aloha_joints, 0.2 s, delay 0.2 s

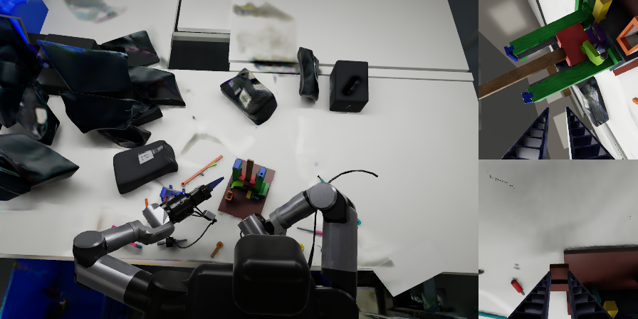R joints -103 -29 105 -123 117 -73 57, 271 -49 58, 22 -9 -97, 36 93 -1, 23. L joints -37 77 -71 -112 -111 29 31, 420 113 183, 61 -77 -17, 20 35 -91, 24. Camera 55 48 1298, 38 0 -93, 4 -100 2
[-0.643, 1.344, -1.239, -1.949, -1.931, 0.504, 0.549, 0.23, -1.806, -0.503, 1.837, -2.151, 2.035, -1.275, 0.996, 0.23]

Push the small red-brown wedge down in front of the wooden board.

[-0.864, 1.472, -1.200, -2.036, -1.781, 0.197, 0.219, 0.46, -1.971, -0.656, 1.759, -2.161, 1.922, -1.140, 0.482, 0.00]
